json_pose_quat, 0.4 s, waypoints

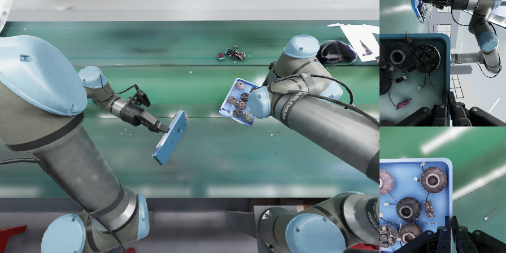R 458 -292 99, 0 0 -100, -47 -88 0, 6. L 328 87 160, -46 -88 8, 4 7 100, 6. Camera 76 1 759, 40 0 -91, 0 -100 0
{"right": {"position": [0.458, -0.292, 0.099], "rotation": [0.001, 0.970, -0.243, -0.001], "gripper": 0.006}, "left": {"position": [0.328, 0.087, 0.160], "rotation": [0.714, 0.658, -0.164, -0.175], "gripper": 0.006}}

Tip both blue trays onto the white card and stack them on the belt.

{"right": {"gripper": 0.000}, "left": {"position": [0.341, 0.112, 0.180], "rotation": [0.793, 0.559, -0.139, -0.195], "gripper": 0.000}}
